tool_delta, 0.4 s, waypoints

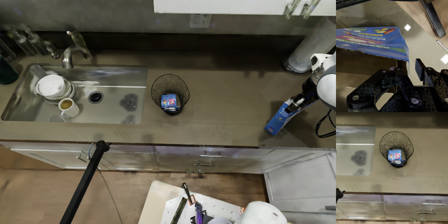R 475 599 338, 0 100 0, -79 0 -61, 29. Camera 813, 0 88 47, 100 0 0

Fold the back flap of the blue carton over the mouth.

R503500499501500500499
